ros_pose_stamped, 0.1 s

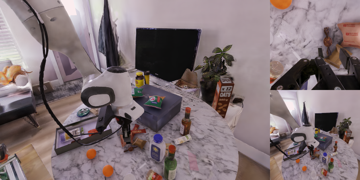R 447 -97 97, 3 -1 -100, 72 69 2, 36. Camera 150 -427 588, 66 59 -47, 64 -76 -6
pose: {position: {x: 0.4468, y: -0.0972, z: 0.0974}, orientation: {x: 0.392, y: 0.920, z: 0.001, w: 0.016}}
gripper: {position: 0.0361}

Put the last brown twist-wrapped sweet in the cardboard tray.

pose: {position: {x: 0.4585, y: -0.1072, z: 0.0766}, orientation: {x: 0.390, y: 0.921, z: 0.001, w: 0.000}}
gripper: {position: 0.0363}
